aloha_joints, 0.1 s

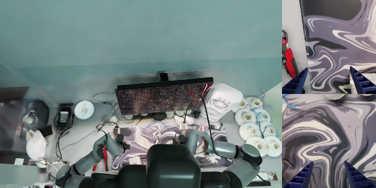R joints -39 -58 56 -133 -43 89 -12, 256 -181 76, 22 0 -98, -2 -100 0, 59. L joints -9 49 -28 -138 38 102 32, 214 220 75, 12 0 -99, 5 -100 0, 81. Camera 60 54 1274, 41 2 -91, 1 -100 -2
[-0.159, 0.855, -0.488, -2.414, 0.671, 1.782, 0.560, 0.78, -0.673, -1.006, 0.984, -2.330, -0.754, 1.554, -0.210, 0.57]

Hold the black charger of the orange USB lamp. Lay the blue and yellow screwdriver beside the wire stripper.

[-0.362, 0.712, -0.709, -2.378, 0.676, 1.912, 0.340, 0.78, -0.494, -1.302, 0.930, -2.428, -0.726, 1.317, -0.275, 0.58]
